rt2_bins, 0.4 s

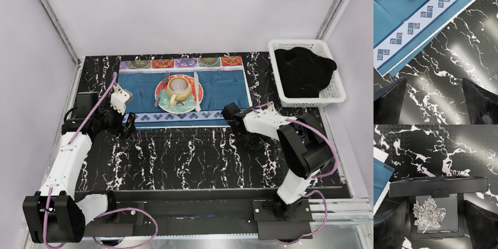R 284 -249 40, 35 -59 -73, -85 -52 2, 69. L 281 237 173, 58 -48 -66, -64 -77 1, 71. Camera -196 4 982, 50 2 -87, -1 -100 -3

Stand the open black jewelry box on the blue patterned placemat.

0 163 143 140 127 125 169 81 128 128 128 128 128 128 40
